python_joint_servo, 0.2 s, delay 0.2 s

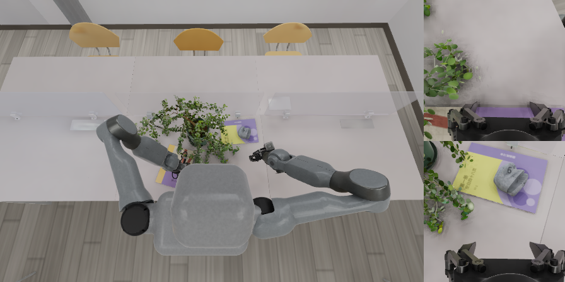R joints 87 19 -160 127 102 -20 20, 352 -305 140, 35 14 -93, 37 -93 0, 89. L joints 146 67 -50 -110 -54 12 -1, 248 114 7, -8 -29 -95, -96 29 0, 89. Camera 12 -38 1338, 33 0 -94, -1 -100 0
right.servo_j([1.523, 0.325, -2.785, 2.211, 1.786, -0.356, 0.349])
right.gripper.move(0.089)
left.servo_j([2.546, 1.170, -0.870, -1.927, -0.941, 0.212, -0.012])
left.gripper.move(0.089)

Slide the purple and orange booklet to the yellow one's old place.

left.servo_j([2.468, 1.152, -0.735, -1.911, -0.773, 0.129, 0.054])
